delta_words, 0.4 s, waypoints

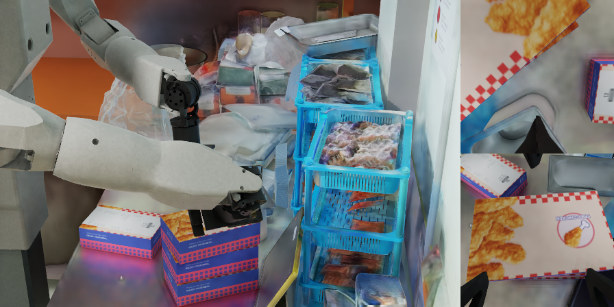R -26 741 1219, -25 69 68, 94 0 35, 90. L -85 757 1375, 7 98 -17, -95 12 29, 0. Camera 938, 0 44 90, 100 0 0

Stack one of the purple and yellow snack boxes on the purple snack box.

R right 14 near 2 ccw 3 open 1 L right 4 up 1 near 9 ccw 2
